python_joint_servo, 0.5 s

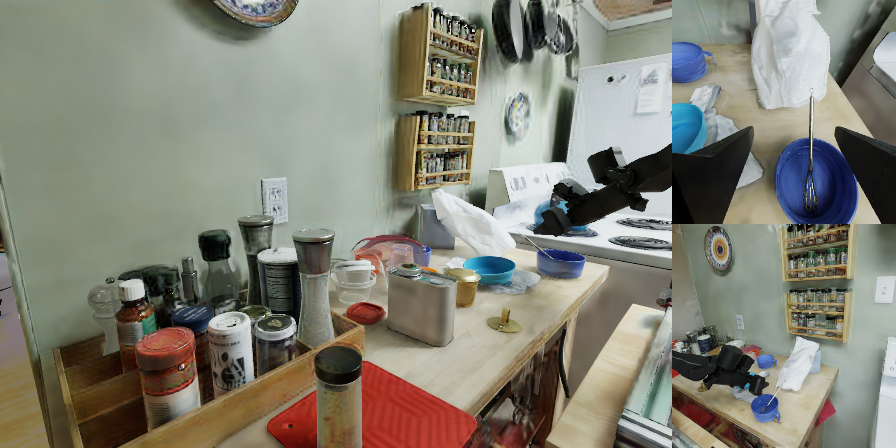R joints -40 78 40 0 -20 -22, 326 -199 124, 79 -22 -57, -20 -98 10, 76. Camera 41 759 316, 74 -64 -21, -65 -76 -1
arm.servo_j([-0.705, 1.354, 0.705, 0.000, -0.357, -0.381])
arm.gripper.move(0.076)

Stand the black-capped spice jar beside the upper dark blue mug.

arm.servo_j([-0.322, 1.538, 0.994, -0.161, -0.274, -0.294])
